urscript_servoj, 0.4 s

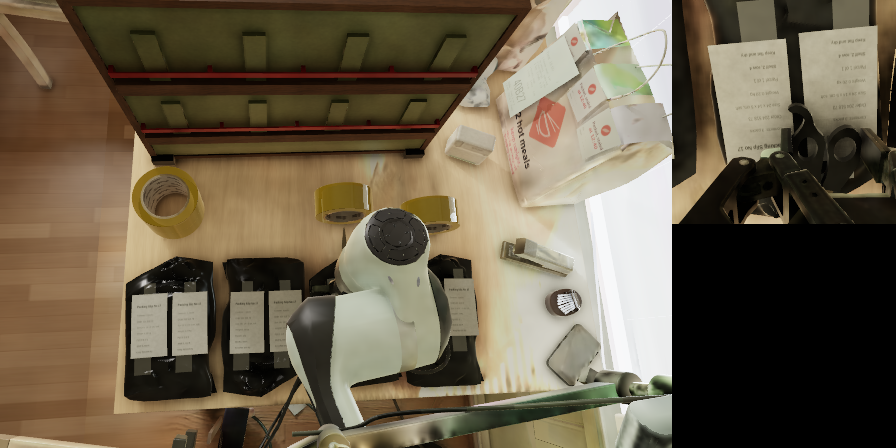R joints 13 81 71 -99 -83 104 10, 576 -221 79, -9 0 -100, -17 98 1, 53. Camera 469 -108 899, 28 -9 -96, 14 -98 13
servoj([0.2247, 1.4149, 1.2354, -1.7291, -1.4499, 1.8236, 0.1775])
rq_move(101)

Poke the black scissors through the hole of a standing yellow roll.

servoj([0.2425, 1.3601, 1.2114, -1.7158, -1.4039, 1.8504, 0.1575])
rq_move(170)
